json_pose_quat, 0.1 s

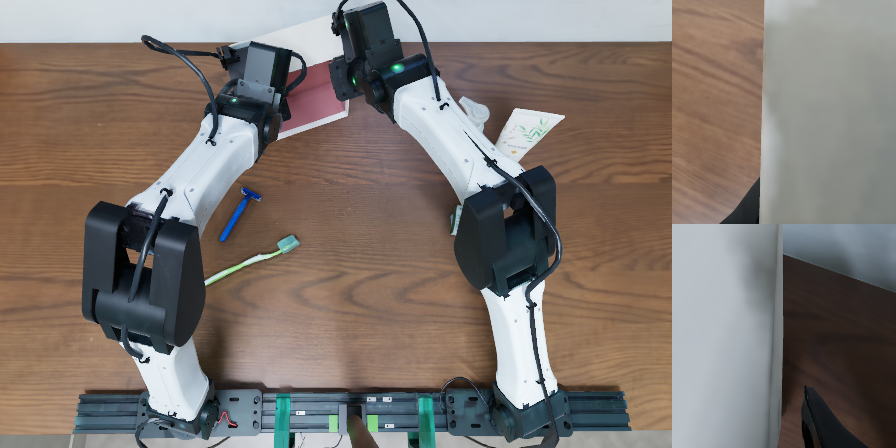R 587 6 136, 66 25 -71, 36 -93 1, 20. L 521 178 133, 66 24 -71, 34 -94 0, 18. Camera 65 33 788, 32 0 -95, 0 -100 0
{"right": {"position": [0.587, 0.006, 0.136], "rotation": [0.067, -0.909, -0.172, -0.373], "gripper": 0.020}, "left": {"position": [0.521, 0.178, 0.133], "rotation": [0.068, -0.911, -0.161, -0.374], "gripper": 0.018}}

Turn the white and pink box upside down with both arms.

{"right": {"position": [0.584, 0.008, 0.137], "rotation": [0.067, -0.908, -0.176, -0.373], "gripper": 0.015}, "left": {"position": [0.516, 0.181, 0.135], "rotation": [0.074, -0.912, -0.163, -0.369], "gripper": 0.013}}
